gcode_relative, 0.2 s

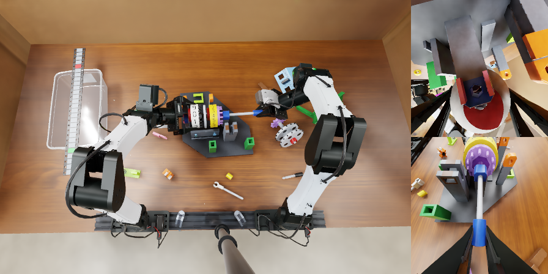R 373 -179 102, -5 69 -72, 100 6 -1, 20. L 356 62 116, 20 -83 -53, 96 5 28, 84. Camera 29 18 894, 30 0 -95, -1 -100 -1

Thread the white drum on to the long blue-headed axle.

T1 G91 G1 X0.0 Y-2.0 Z-0.5 A0.1 B-0.1 C0.0 S14.9
T2 G91 G1 X0.2 Y2.4 Z5.8 A0.0 B0.1 C0.3 S43.7
